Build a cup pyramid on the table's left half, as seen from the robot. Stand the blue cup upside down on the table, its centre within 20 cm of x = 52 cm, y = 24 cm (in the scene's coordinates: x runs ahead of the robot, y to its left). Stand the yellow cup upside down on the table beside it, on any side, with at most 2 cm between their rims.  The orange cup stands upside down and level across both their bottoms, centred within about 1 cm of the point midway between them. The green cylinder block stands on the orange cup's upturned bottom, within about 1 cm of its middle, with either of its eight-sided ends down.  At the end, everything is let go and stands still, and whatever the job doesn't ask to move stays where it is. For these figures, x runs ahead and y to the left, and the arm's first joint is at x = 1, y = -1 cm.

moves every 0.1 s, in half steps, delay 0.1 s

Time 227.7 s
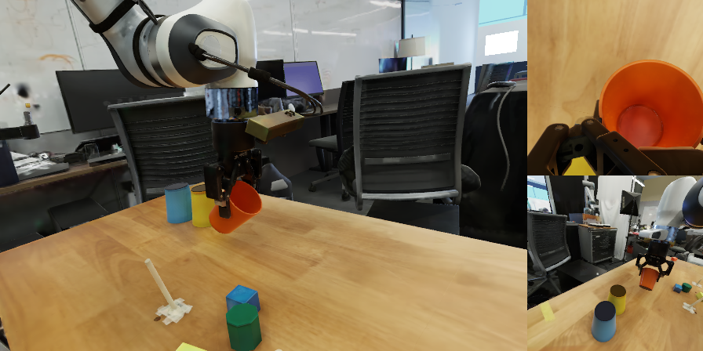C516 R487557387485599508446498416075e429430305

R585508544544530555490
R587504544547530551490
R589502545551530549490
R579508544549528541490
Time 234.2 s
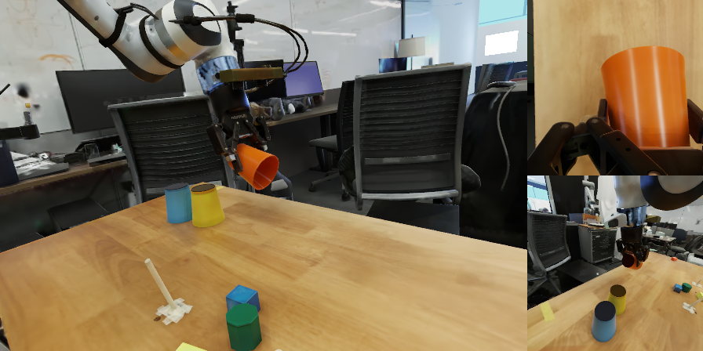C516 R489542408516597482432498427069e416432328

R399482537552480553490
R403478539550482553490
R405478541550482553490
R409478543548484553490
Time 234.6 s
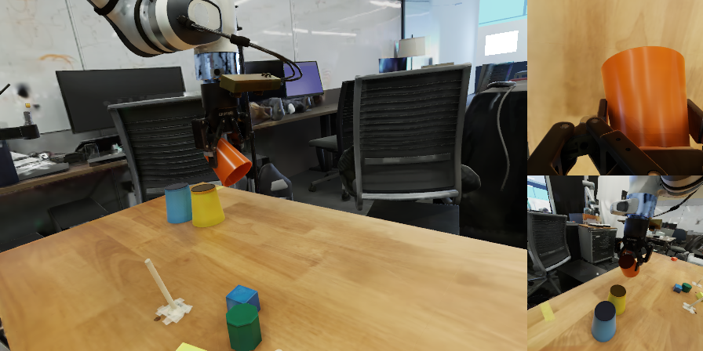C516 R474540416487599506438497421069e419429321

R411478543548484553490
R411480543546484555490
R409484545544484559490
R415486544540484557490
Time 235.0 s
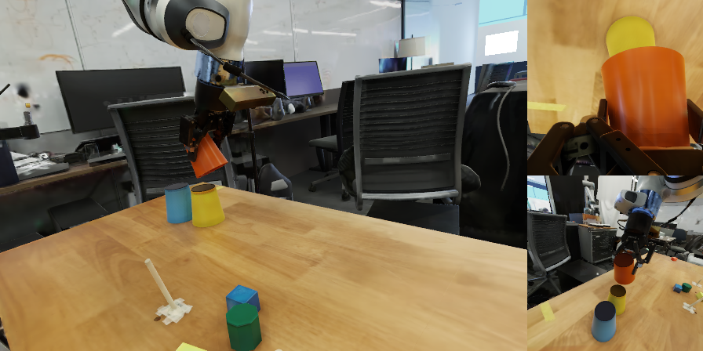C516 R462536422462590524444498417069e423429317

R423486546538486557490
R443498542531488545490
R461510535525492533490
R481530525519496519490
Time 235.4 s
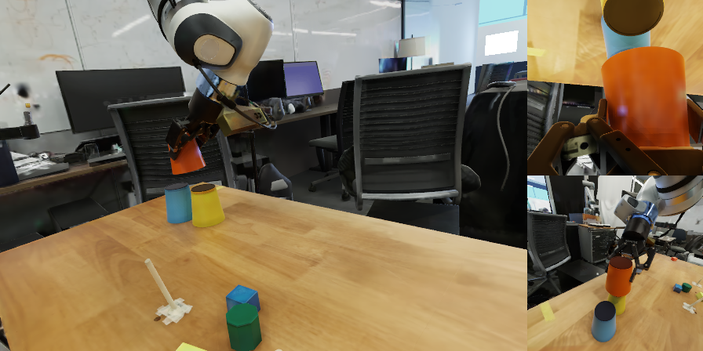C516 R450535428438571534451498413069e430436315

R490542514512498512490
R496544508508498506490
R498542508506500504490
R502532508
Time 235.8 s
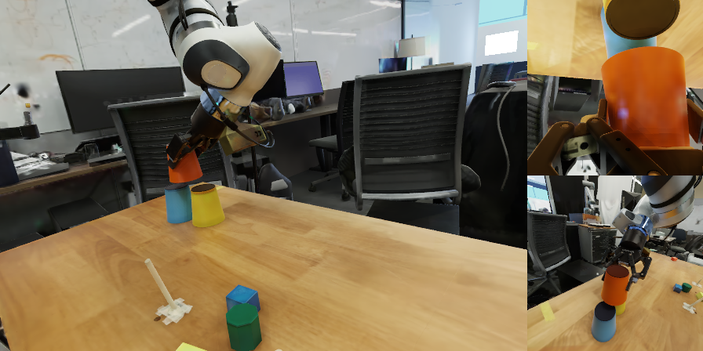C516 R448541429433566535452497412069e434441316

R504524508
R504516508
R504512506504502496490
R504510506504500496490
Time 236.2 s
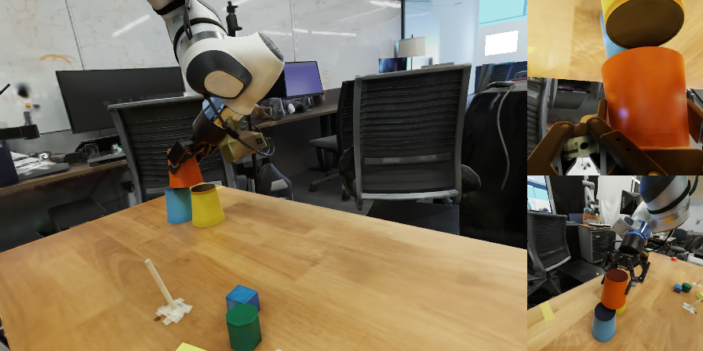C516 R448542429433565535452497412069e435443316

R504510506504500496490
R504510506504500496490
R504510506
R502510504
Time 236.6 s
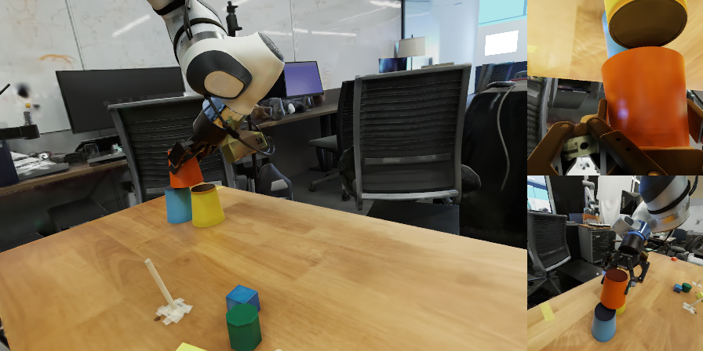C516 R449543429433565535452499412069e435443316

R502506502
hold
hold
hold
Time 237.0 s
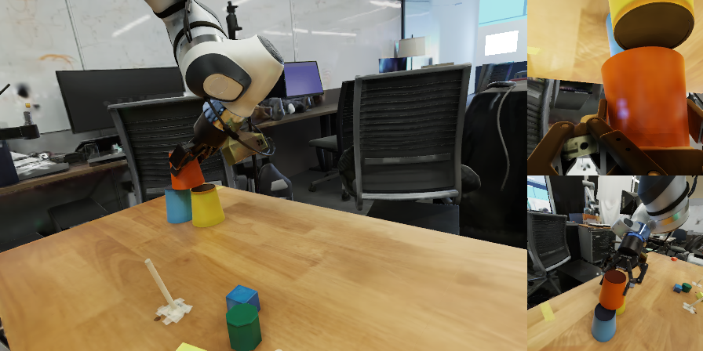C516 R449544430434566536452500412069e435443317

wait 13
R498502496
R498502496
R498502496
R498502496
R498504494
R498504494
R500504494
R500504496
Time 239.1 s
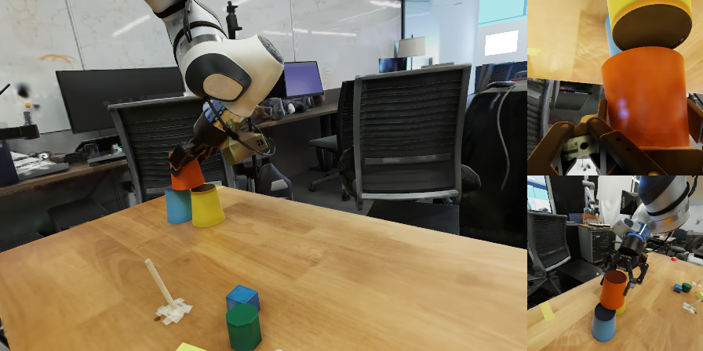C516 R449544429434566536452499412069e435443317

hold
hold
hold
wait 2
R500498502500500500520
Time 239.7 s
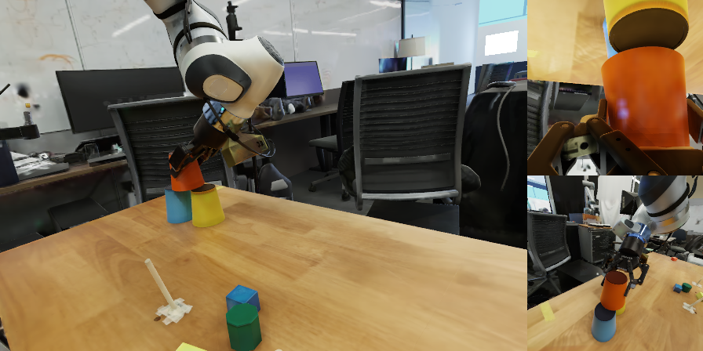C516 R449544429434566536452499412069e435443317

R500498502500500500520
R500498502500500500520
R500498502500500500512
hold
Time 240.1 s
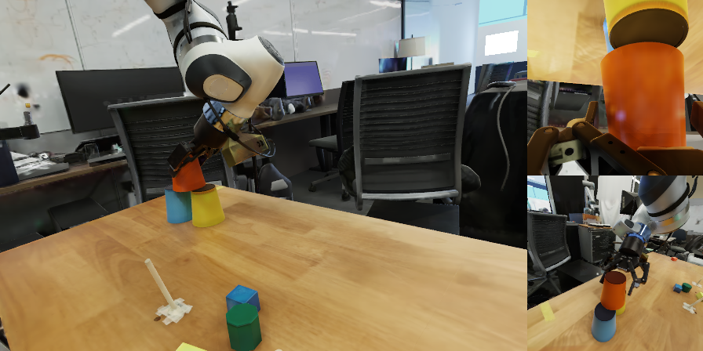C516 R449544429434566536452499412089e435443317

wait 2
R506490498
R512480496
R524460487
R533444481
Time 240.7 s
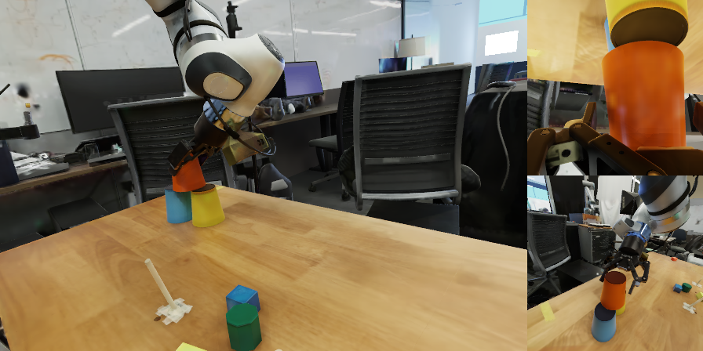C516 R450543429435566536451500413089e434441316

R543438455496504496500
R550440435492510490500
R553464394481522479500
R550490359471534469500
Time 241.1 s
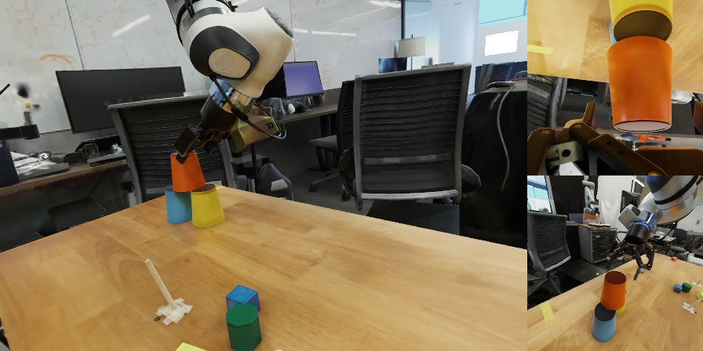C516 R459535422439570538448502414089e431435311

R549512333463542461500
R545524319457548457500
R541526313453548455500
R541526311451548455500
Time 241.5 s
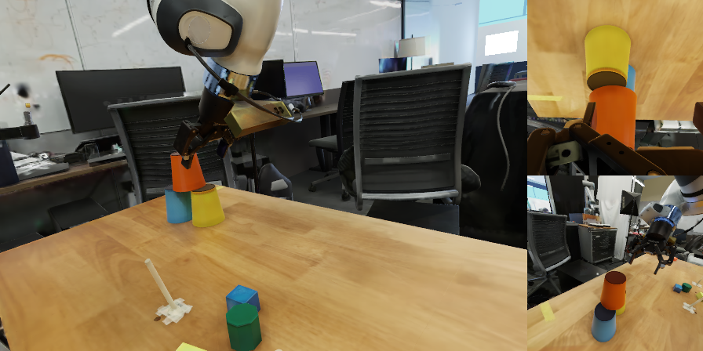C516 R467537403458583537433500425089e421423305

R541526313447548458500
R543524317447548460500
R543522325447548464475
R545522331447548466475
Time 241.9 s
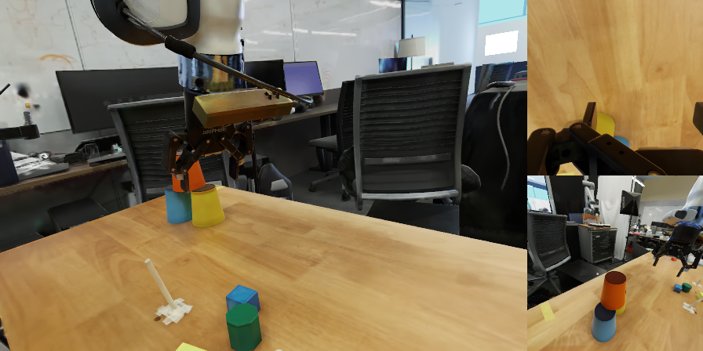C516 R476542374483596520417498444087e408414300

R547522337445548470479
R549522341445548472489
R548520359449544475500
R544520373453540479500
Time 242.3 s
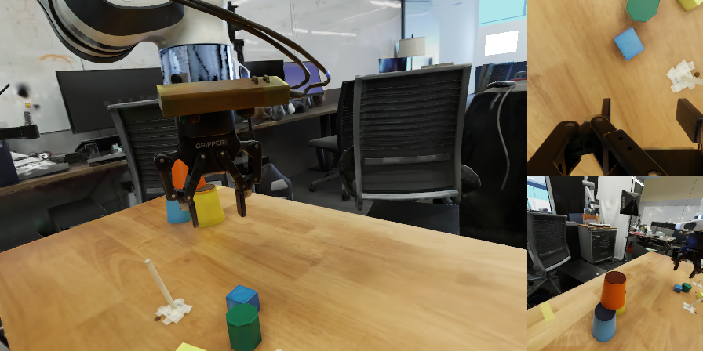C516 R484546345501600491405498468064e403411298

R531514411466528487500
R524508445474520493500
R515506478484510496500
R514504496488506496500
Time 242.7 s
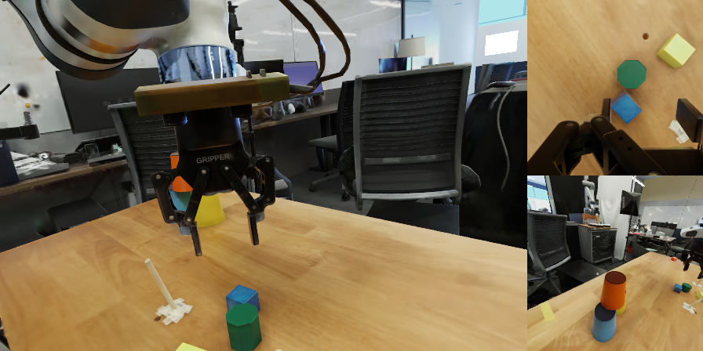C516 R486548332503598478402499480064e403411297

R514504504492504496500
R514504504492502498500
R514504504492502498500
R514504504492502498500
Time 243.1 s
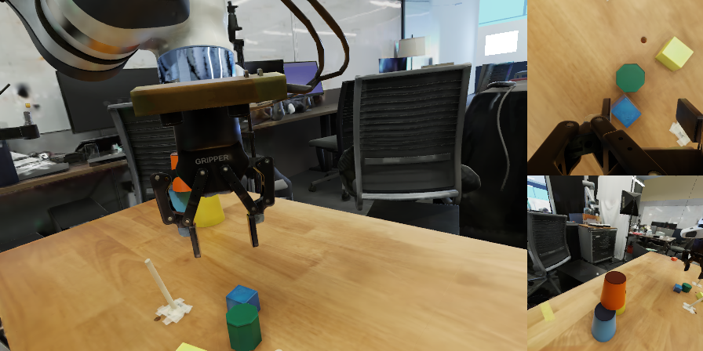C516 R486548332504597477402499481064e404411298

R514504506494500498500
R512504506
R508504502
R504502500
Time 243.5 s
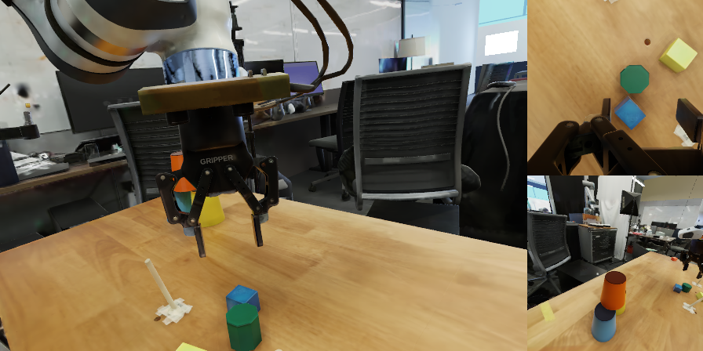C516 R488548333505597475402500481064e405412298

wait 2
R498496500
R498496498
R498496498
R498496498
R498496498
R498498498
R498498498
R498498498
R498498498
R498498498
R496498498
R496498498
R496500498
R496500498
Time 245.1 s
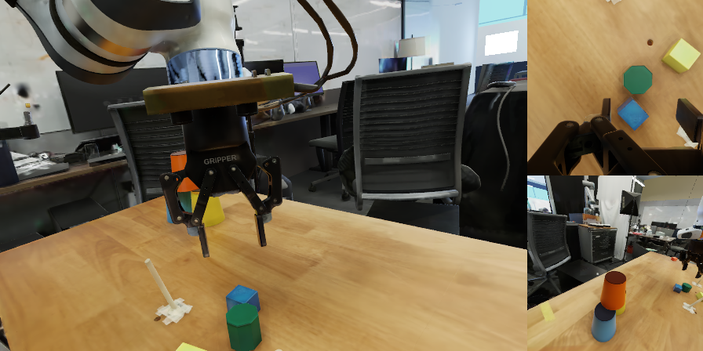C516 R489548333505597474402500481064e406412299

hold
hold
hold
hold
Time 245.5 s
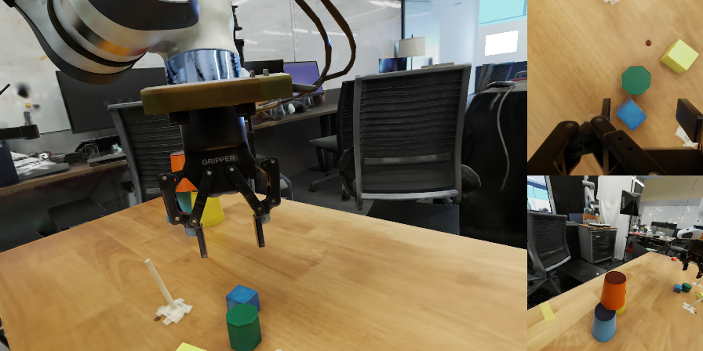C516 R488548332505597474402500481064e405412298

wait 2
R500508500
R500514498
R500530494
R504546492
R508566490
R514580490
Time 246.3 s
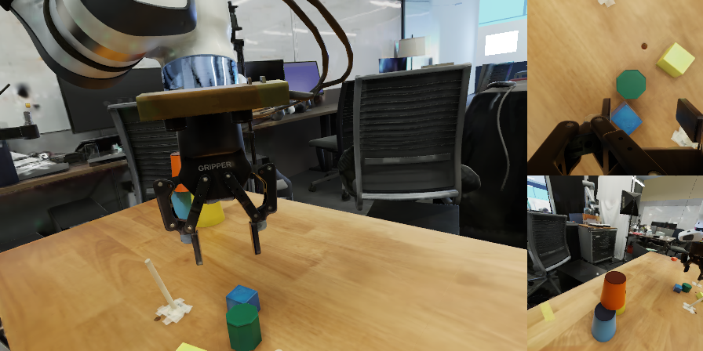C516 R487550331504596473402498480064e406412299

R514590490
R516594490
R516588492
R516582494504504498500
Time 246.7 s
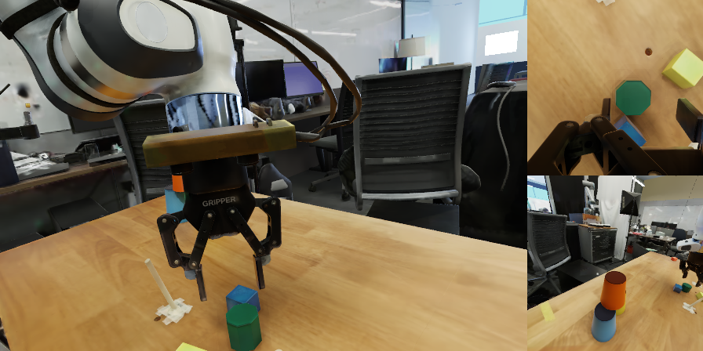C516 R487562327504596473402498479064e412416300

R516566500504504498500
R516554504504504496500
R518536507504504496500
R518524509
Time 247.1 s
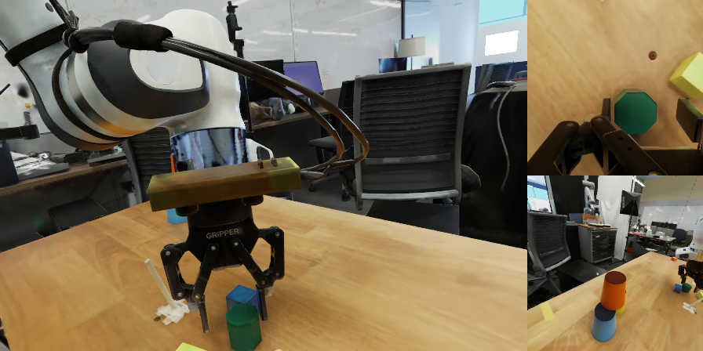C516 R487569325503596473402498480064e417419301

R518518511
R518516511
R518516511
R516516510
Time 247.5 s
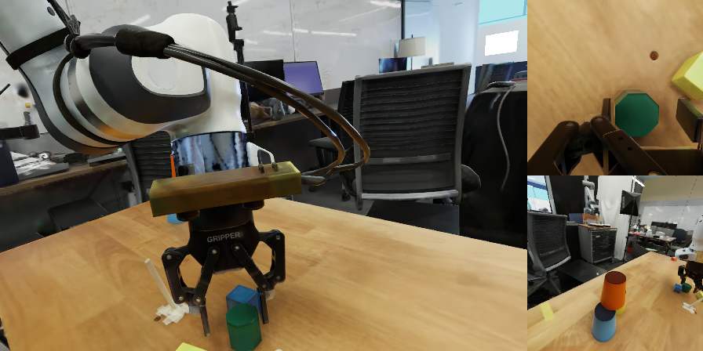C516 R487569326503596474402498480064e418419301

R514516508
R510512506
R506508504
R502502502
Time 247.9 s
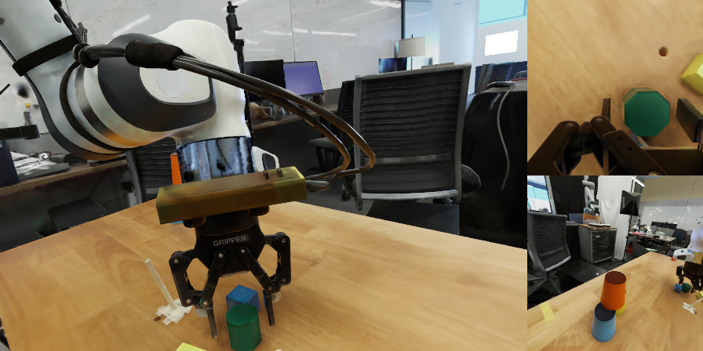C516 R489571327504597475402499481064e419420302

hold
R498496500
R498496500
R498496498
R498496498
R498496498
R498496498
R498496498
R498496498
R498496498
R498496498
R498496500
R496498500
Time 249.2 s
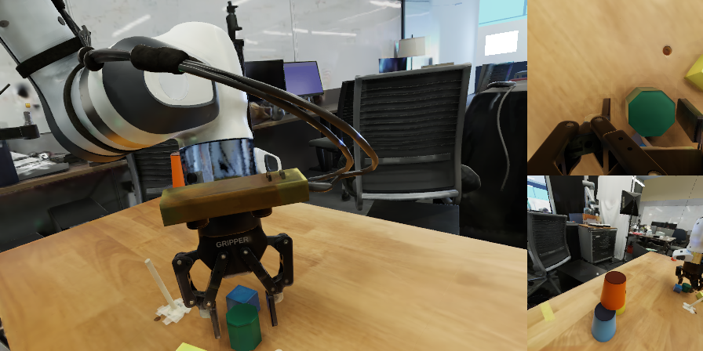C516 R489571327504597475402500482064e420421302

R496498498
R496500498
R496500498
hold
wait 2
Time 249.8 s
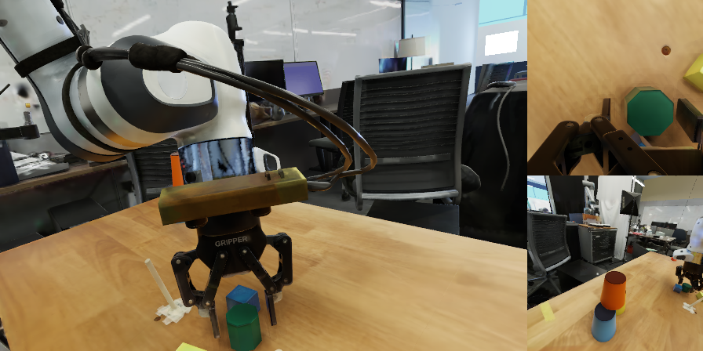C516 R489571327504597475402500481064e420421302

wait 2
R500500500500500500460
R500500500500500500460
R500500500500500500460
R500498500500500500460
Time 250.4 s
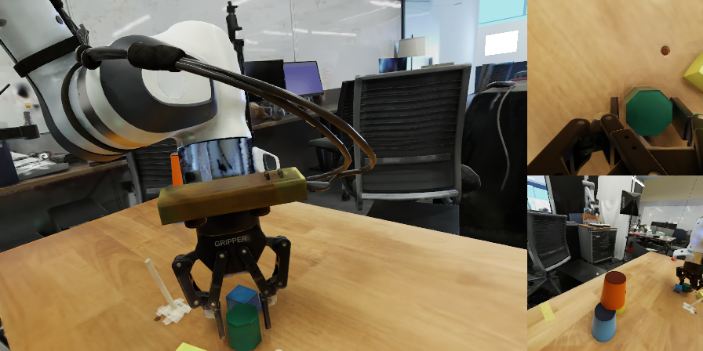C516 R489571327504597475402500481041e419420302

R500498500500500500460
R500498500500500500463
R500488500500500500463
R500476500500500500463
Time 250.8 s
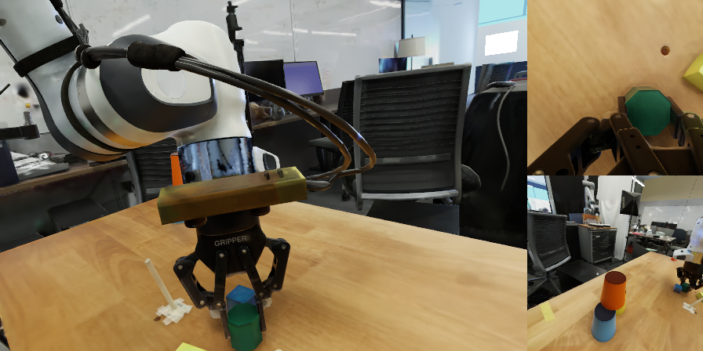C516 R489571327505597475402500481038e419420302

R496446506
R492420512
R477390545
R462370575
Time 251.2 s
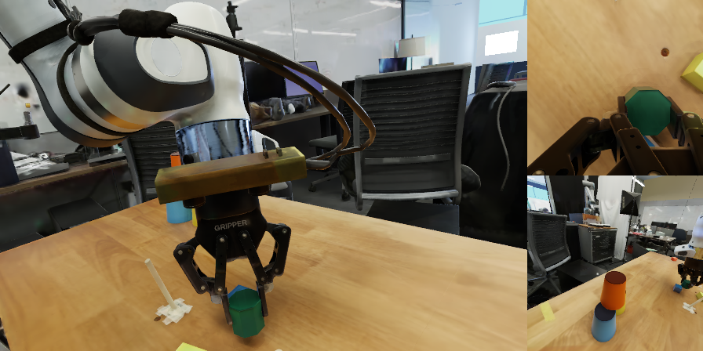C516 R490563328506597475402502482038e413417301

R447368610
R440372632500498506490
R438398644500498506490
R440424650
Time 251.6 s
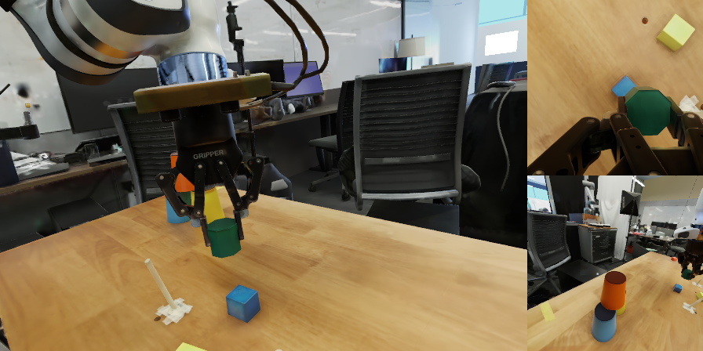C516 R482543346507596475402502480038e403411301

R444446650500504506490
R446460652500504506490
R448466654500506506490
R451470659502506508490
